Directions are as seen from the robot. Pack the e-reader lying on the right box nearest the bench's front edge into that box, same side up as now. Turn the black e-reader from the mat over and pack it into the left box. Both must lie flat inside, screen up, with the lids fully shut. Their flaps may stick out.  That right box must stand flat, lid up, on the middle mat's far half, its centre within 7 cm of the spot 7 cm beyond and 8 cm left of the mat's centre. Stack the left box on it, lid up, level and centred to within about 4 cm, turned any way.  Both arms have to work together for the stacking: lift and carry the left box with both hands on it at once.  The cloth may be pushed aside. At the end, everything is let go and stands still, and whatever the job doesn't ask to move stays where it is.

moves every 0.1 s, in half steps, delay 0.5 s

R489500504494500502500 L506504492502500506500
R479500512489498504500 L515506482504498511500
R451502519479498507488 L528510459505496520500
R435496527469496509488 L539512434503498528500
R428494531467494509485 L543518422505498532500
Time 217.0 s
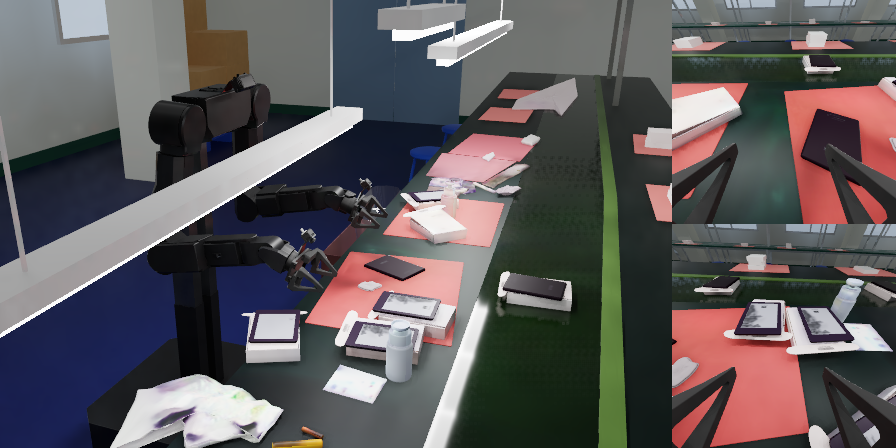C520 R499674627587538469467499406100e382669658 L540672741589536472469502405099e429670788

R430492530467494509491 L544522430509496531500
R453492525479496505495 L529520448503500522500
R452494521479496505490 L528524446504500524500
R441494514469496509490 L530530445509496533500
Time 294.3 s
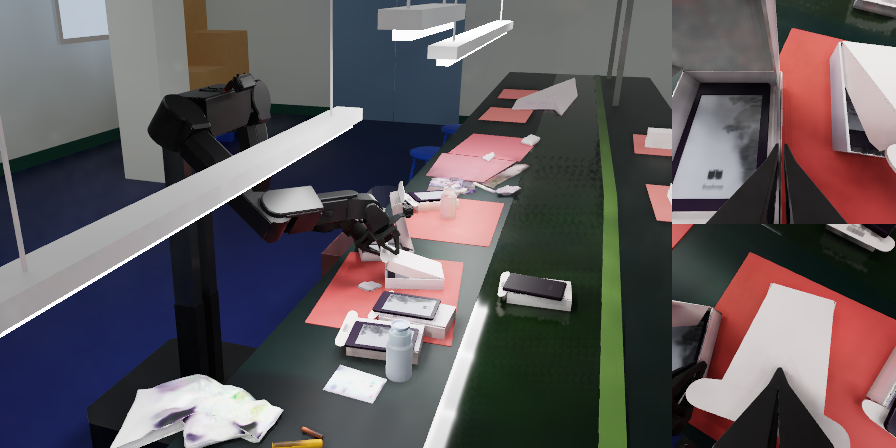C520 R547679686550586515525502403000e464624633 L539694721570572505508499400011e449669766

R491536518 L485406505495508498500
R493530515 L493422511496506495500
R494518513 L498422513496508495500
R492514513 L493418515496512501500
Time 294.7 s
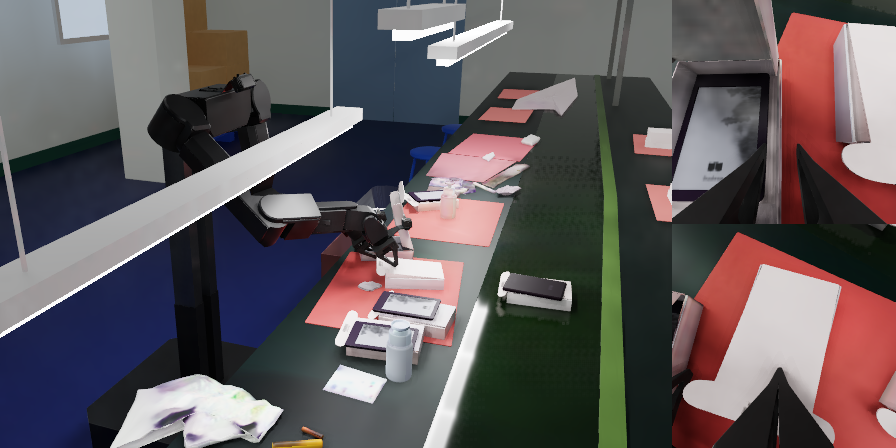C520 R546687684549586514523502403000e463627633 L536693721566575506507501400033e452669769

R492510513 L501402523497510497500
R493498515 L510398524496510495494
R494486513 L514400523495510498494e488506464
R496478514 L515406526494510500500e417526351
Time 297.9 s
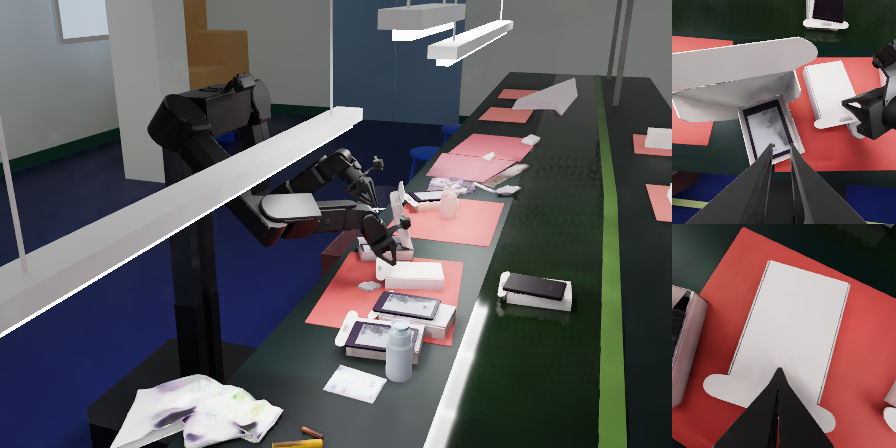C520 R545687686548587513524502403000e463627634 L532655733561577480472497404020e451668773

L540454486517498511500
L553480501517496511500
L564506508511488519500
L558506510511488513500e538438487
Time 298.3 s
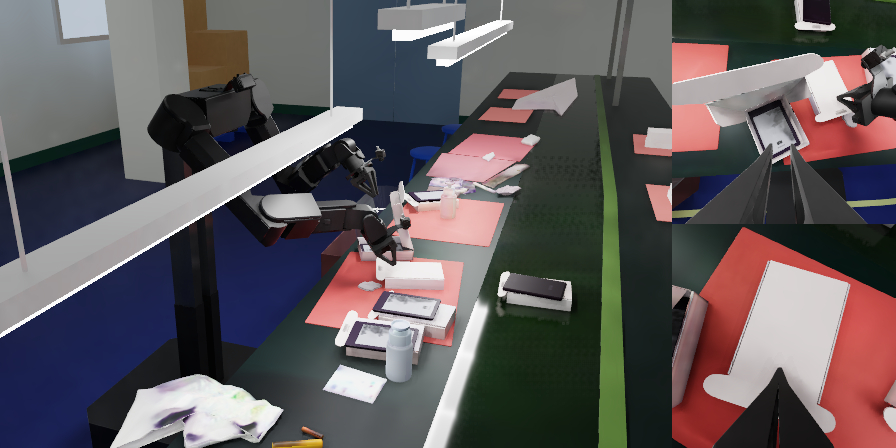C520 R545687686548587513524502403000e463627634 L534648740555579473465493407020e471651805

L568498508506492506500e530450490
L572512513506496506500
L556520516506492504500
L542534511502492506500
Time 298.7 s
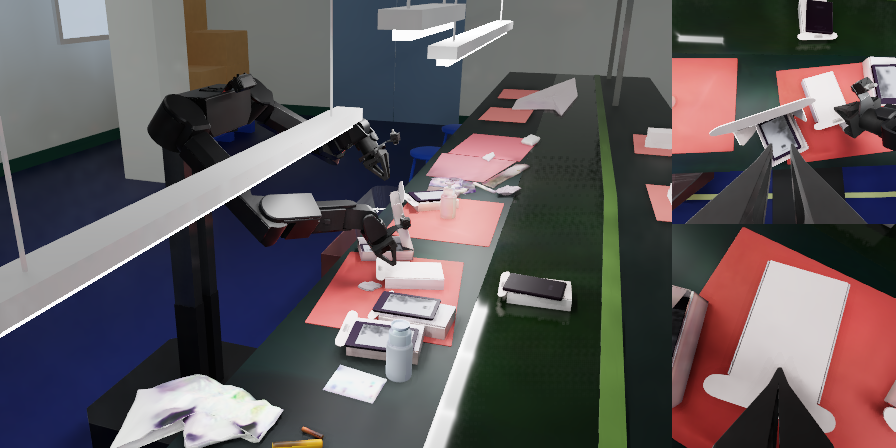C520 R545687686548587513524502403000e463627634 L543637737550584479466497406020e498619814

L539544502e509486495
L517552500e508486497
L493552509507498502500
L463536504
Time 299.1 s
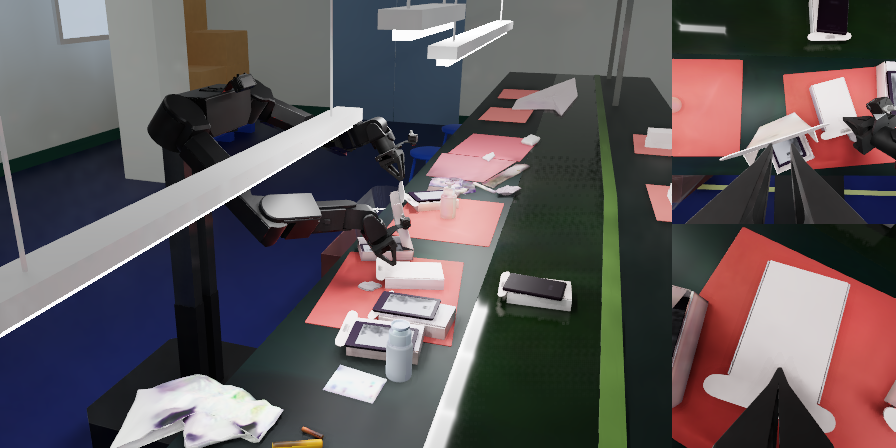C520 R545687686548587513524502403000e463627634 L554637739547587484469499405020e503611812

L437538501
L420542489503506503500e494504508
L421544487503506503500e496502506
L427548491504506505500
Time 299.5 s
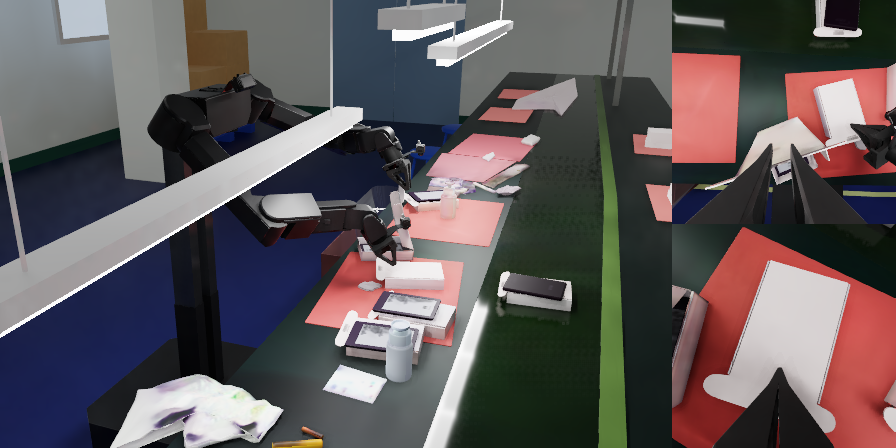C520 R545687686548587513524502403000e463627634 L559644738546587484470497404020e503611811

L435554491503506503500
L438566492503504503500
L442570490
L447572489502504506500
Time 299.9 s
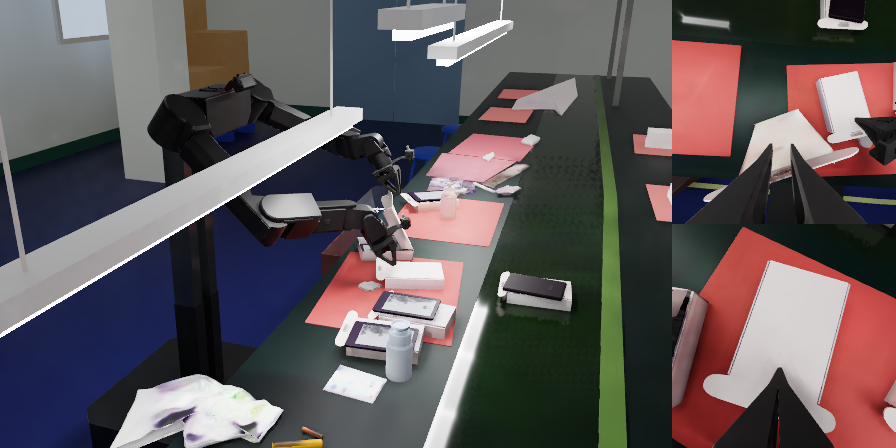C520 R545687686548587513524502403000e463627634 L549650739547587485473498404020e501613813

L451576485500506506500
L459578487
L464582493
L474576492
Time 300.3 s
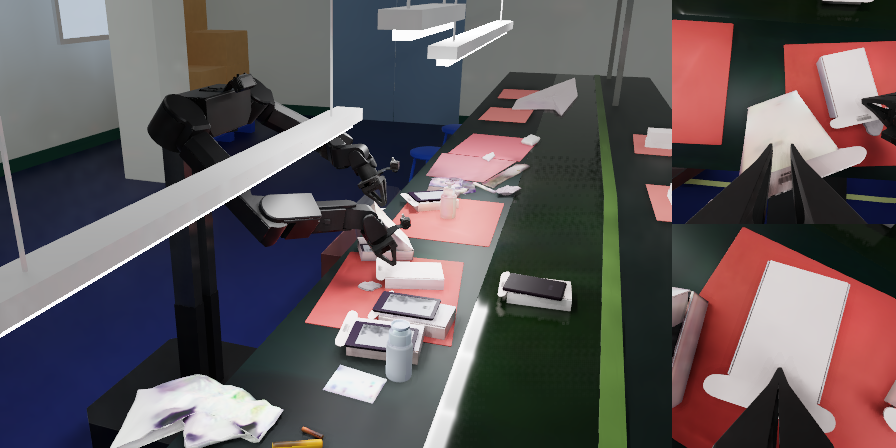C520 R545687686548587513524502403000e463627634 L539659739547587486473499404020e498617814

L483572500
L492560501
L494554502
L498546501
